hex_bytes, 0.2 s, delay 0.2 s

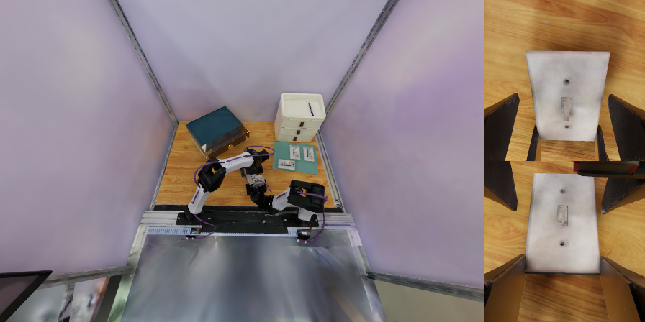R 71 927 371, -24 32 92, 97 -1 26, 69. L 53 917 436, -9 95 29, 97 3 23, 85. Camera 954, 0 86 50, 100 0 0

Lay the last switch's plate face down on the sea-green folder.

8008008008008008005847F6801826800800800001
